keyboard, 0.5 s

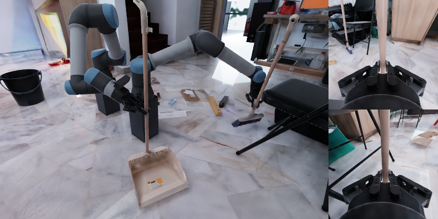R 612 540 1002, -24 61 -75, -95 2 32, 18. L -89 382 667, 84 48 -26, -32 5 -95, 16. Camera 770, 0 49 87, 100 0 0

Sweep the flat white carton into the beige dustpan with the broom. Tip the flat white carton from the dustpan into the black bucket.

R> d1 r9 w14 x18 L> x16
